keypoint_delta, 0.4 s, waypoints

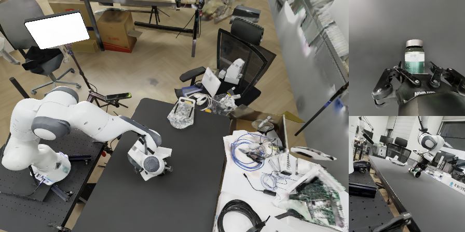R -90 1150 452, 4 94 34, 98 3 -19, 83. Camera 1188, -1 81 58, 100 1 0

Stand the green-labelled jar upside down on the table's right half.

R498517499500503502509498499
